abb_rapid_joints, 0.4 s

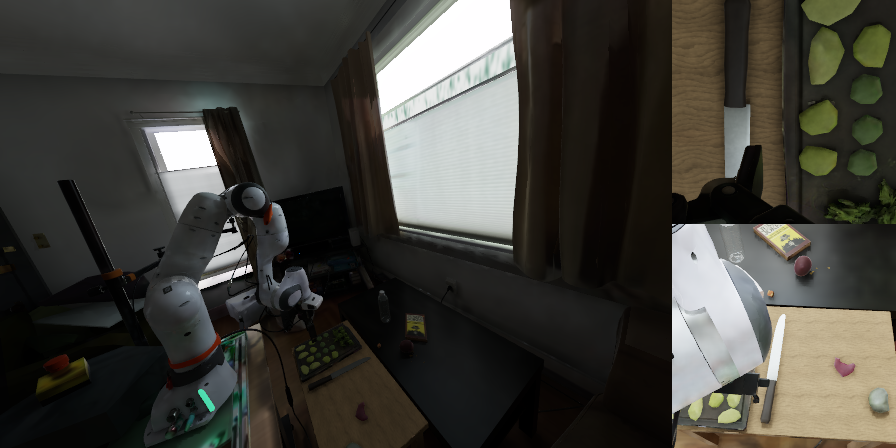R joints 20 34 -1 -152 -14 188 35, 348 144 216, 1 2 -100, 2 100 2, 85. Camera 255 -620 885, 37 90 -22, 89 -41 -18
MoveAbsJ [19.8,34.1,-0.6,-151.8,-14.4,187.8,34.5], vmax, fine, tool0;
g_MoveTo 85.2;

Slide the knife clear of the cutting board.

MoveAbsJ [22.9,10.5,11.3,-157.1,-6.5,168.2,40.8], vmax, fine, tool0;
